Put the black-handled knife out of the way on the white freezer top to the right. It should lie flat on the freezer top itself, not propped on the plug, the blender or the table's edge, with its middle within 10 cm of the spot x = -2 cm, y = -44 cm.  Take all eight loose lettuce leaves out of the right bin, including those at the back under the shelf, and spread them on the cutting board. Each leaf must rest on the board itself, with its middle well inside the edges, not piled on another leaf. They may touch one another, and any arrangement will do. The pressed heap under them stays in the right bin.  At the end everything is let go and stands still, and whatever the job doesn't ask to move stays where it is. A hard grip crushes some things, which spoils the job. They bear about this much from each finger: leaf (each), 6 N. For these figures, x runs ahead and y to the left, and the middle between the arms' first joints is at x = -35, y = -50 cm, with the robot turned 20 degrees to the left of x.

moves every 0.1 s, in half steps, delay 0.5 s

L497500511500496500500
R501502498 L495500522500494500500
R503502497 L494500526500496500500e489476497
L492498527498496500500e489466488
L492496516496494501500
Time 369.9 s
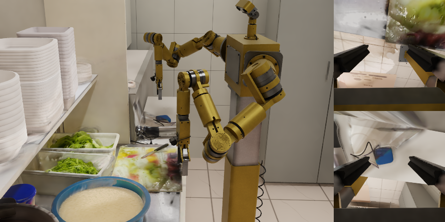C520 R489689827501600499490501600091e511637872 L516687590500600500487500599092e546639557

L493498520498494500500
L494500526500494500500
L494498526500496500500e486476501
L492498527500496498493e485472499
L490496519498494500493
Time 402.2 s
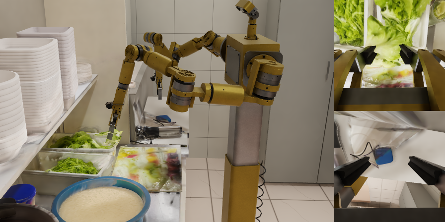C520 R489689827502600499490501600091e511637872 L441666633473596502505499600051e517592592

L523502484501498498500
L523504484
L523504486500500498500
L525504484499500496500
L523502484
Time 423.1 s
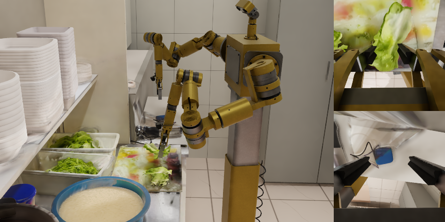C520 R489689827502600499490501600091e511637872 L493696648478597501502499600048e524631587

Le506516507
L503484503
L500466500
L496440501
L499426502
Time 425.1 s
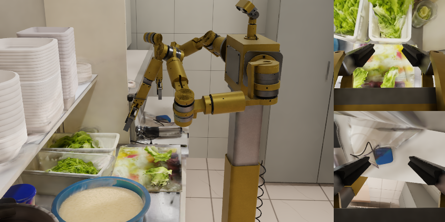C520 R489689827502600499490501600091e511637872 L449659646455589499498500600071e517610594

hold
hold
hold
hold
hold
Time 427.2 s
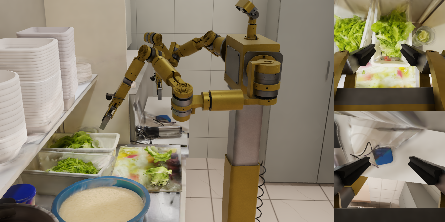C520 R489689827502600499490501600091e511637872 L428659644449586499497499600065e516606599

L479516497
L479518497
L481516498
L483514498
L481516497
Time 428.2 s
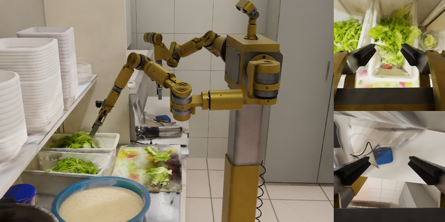C520 R489689827502600499490501600091e511637872 L416667642449586499497499600065e515607605

L487516497
L486520495
L486524493
L486524495
L486522495
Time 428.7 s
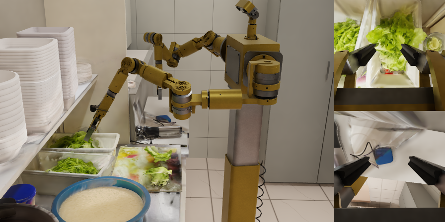C520 R489689827502600499490501600091e511637872 L410672641449586499497499600065e515608610

L494524499
L500528502
L502524500
L501524498
L500528500
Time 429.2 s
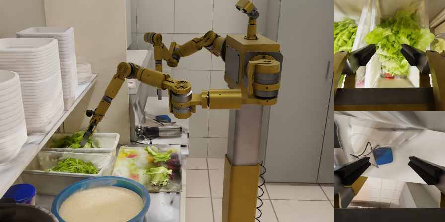C520 R489689827502600499490501600091e511637872 L406677640449586499497500600065e515609614

L502524500
L502512500500500500485
L500504500500500500485
L500502498500500500490
hold
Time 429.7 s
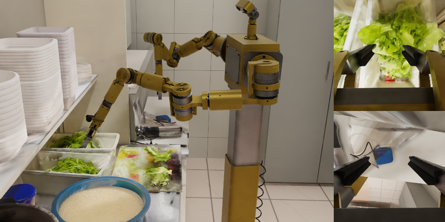C520 R489689827502600499490501600091e511637872 L406684641449586499497499600065e516611615

L502488500
L502476500
L516454500
L535436500
L552428493
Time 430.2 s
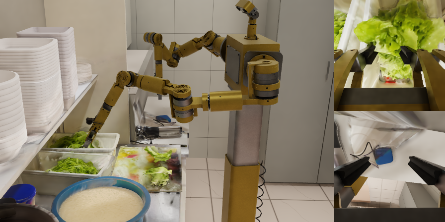C520 R489689827502600499490501600091e511637872 L406685640449586499497500600050e516612614

L566424492
L570424493
L571424495
L538454497
L506486499
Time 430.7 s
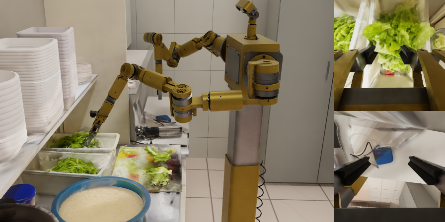C520 R489689827502600499490501600091e511637872 L414674641450586499497500600050e516610606

hold
hold
hold
L512500497500496498500
L525500494501494498500
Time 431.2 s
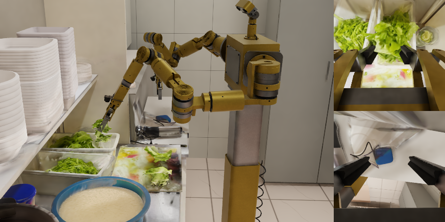C520 R489689827502600499490501600091e511637872 L427659640449586499498500600050e516607596

L528498495501492498500
L527502493501492496500
L518500498
L518500498501494498500
L525500494501490498500
L526500496501492498500
L526500496501494496500
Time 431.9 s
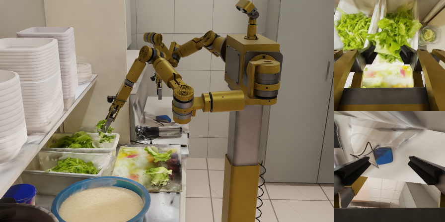C520 R489689827502600499490501600091e511637872 L433660638451587497491499600050e516608595

L527500493501492496500
L528500495501492496500
L526500498501492496500
L516498498
L518500498500496500500
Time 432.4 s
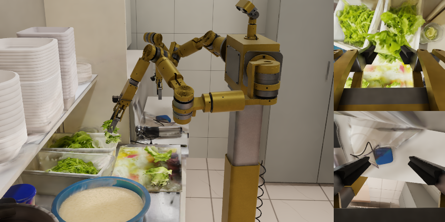C520 R489689827502600499490501600091e511637872 L439660637454589494485498599050e516608594

L525504494501494498500
L526506496501494496500
L526504496501492498500
L526504496501492498500
L527506493501494496500
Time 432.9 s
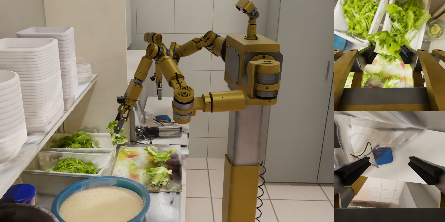C520 R489689827502600499490501600091e511637872 L445660636457590492478498597050e516608594

L528504495501494496500
L516502498
L516504498500498500500
L523508494500496500500
L526510496500496498500
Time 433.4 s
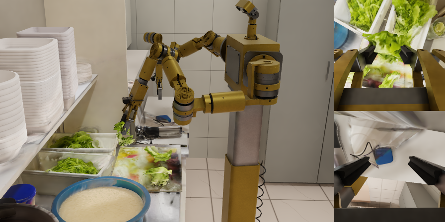C520 R489689827502600499490501600091e511637872 L452661634461592490471498596050e517610593

L525510494
L526510496501498498500
L525510494501496498500
L525510494
L518506498500498500500
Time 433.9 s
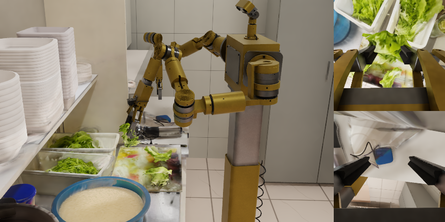C520 R489689827502600499490501600091e511637872 L458663633463592489467498594050e517612592

L518508498500496500500
L521510495
L526512496501498498500
L525512494
L525512494500496498500
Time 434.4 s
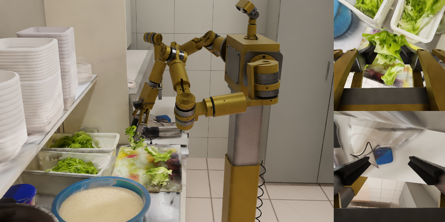C520 R489689827502600499490501600091e511637872 L465665632464593488464498593050e518615591

L525512494
L524512498501498498500
L518508498
L517508496500498498500
L523510494500496498500
